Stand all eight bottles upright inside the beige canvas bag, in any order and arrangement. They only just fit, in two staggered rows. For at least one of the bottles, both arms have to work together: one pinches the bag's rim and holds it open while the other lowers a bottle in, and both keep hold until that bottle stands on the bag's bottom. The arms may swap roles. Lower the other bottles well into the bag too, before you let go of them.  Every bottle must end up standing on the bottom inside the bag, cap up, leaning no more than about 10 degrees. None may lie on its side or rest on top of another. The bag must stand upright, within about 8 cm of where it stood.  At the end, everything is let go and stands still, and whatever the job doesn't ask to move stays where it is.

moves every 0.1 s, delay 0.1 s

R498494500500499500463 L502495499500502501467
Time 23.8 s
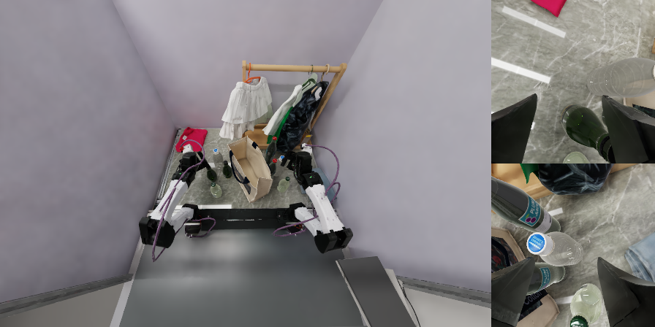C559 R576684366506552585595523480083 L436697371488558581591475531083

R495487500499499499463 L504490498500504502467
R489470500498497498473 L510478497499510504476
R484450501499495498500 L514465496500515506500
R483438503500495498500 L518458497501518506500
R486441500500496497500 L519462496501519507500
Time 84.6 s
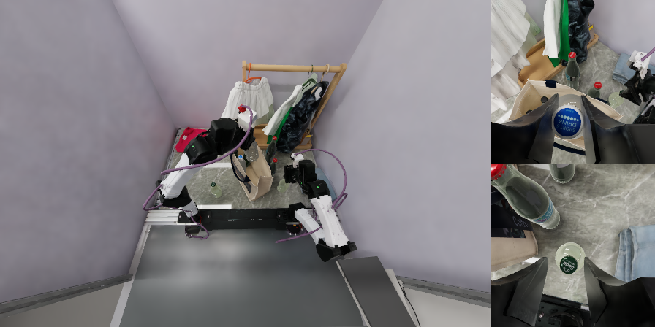C559 R571688345483566573597500523049 L515616357566527570573500431030

R500498502 L502503501
R500498502 L503503501
R500501502 L503506502
R499505502 L504510502499500501490
R499514502 L505520504497500502490
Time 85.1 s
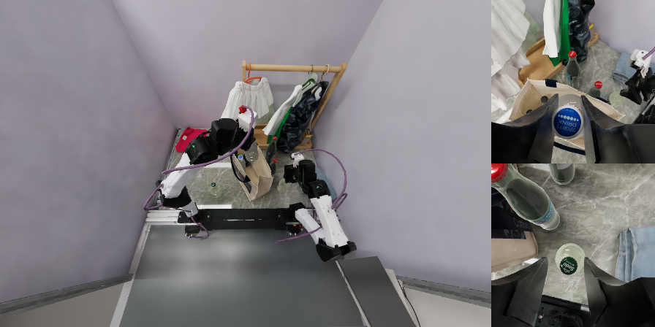C559 R570687346483566574597500523049 L516618357565529570573501431030

R500524503 L504524504497499502490
R501530503 L503525507496495502490
R500529504 L503524508495491501490
R500518504 L498507506497491498490
R500513505 L500513512496487499490
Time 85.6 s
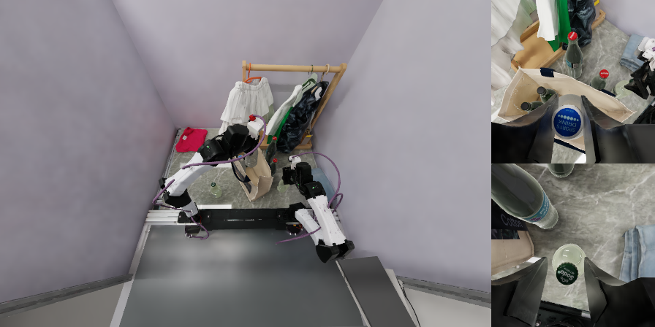C559 R570697347483567572597500523049 L519632360560539569574504433030

R500510505 L503526516492484502490
R500510503 L505529515492485504490
R501510501 L503536515490484505490
R501507501 L496536512489483505490
R501505501 L490526507490484504490
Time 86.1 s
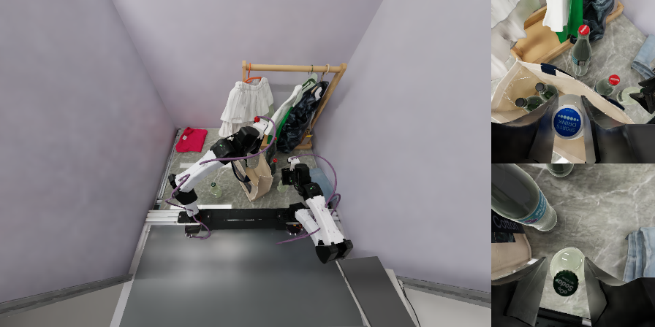C559 R570700348483566573597500523049 L523643367548547574583502444030

R501505500 L486528508490483504490
R501504500 L484533509489482505490
R501504499 L483533508489483505490
R501504499 L482540509487482507490
R501504499 L480545511486481508490
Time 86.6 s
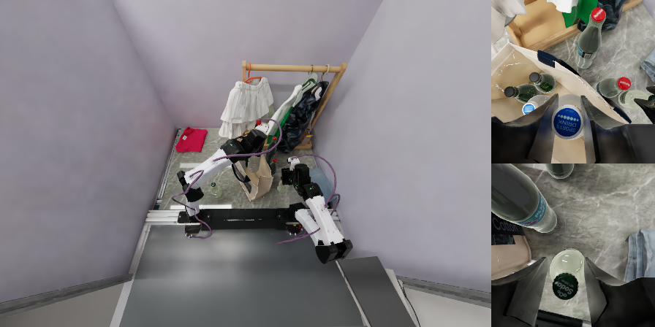C559 R570701348483565574597501523049 L525655370537556574590499456030

R501504498 L479541509487482508490
R501502499 L479541508488481507490
L478540506489481506490
L478529502492484505490
L478533502495484505490
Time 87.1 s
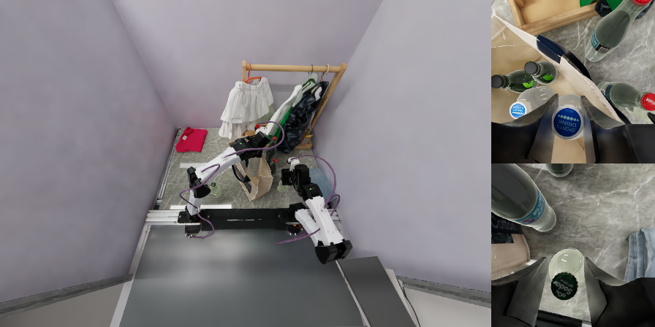C559 R570702348483565574597500523049 L525670375522566571596497472030

L477539502497484507490
L478540502500485507490
L479530503504487505490
L481514504509489503490
L482500504513491501490
